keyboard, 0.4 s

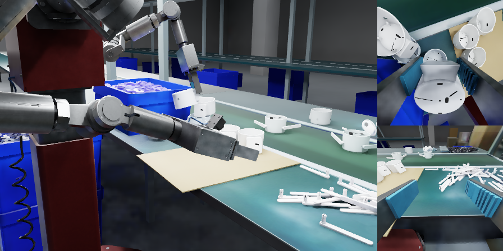R 106 236 701, 78 38 49, 53 -1 -85, 74. L 31 207 1319, 29 95 -13, 18 -19 -96, 52. Camera 389, 0 25 97, 100 0 0

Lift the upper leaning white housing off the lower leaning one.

L> d1 r19 s106 k30 e9 l11 x40
